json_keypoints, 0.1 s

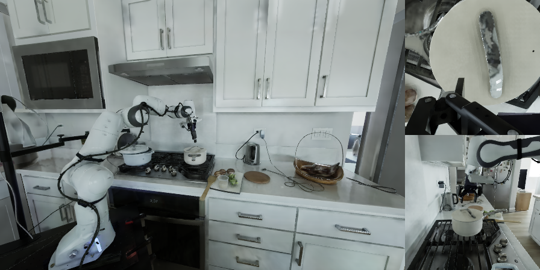R 691 281 236, 16 4 -99, 34 94 9, 87. Camera 113 -724 486, 54 82 -17, 83 -55 0
{"arm": {"points": [672.3, 276.9, 354.9, 673.4, 231.2, 231.8, 709.5, 331.2, 241.2]}}

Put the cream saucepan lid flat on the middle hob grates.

{"arm": {"points": [676.9, 275.5, 322.4, 688.7, 228.3, 200.4, 705.6, 333.4, 208.0]}}
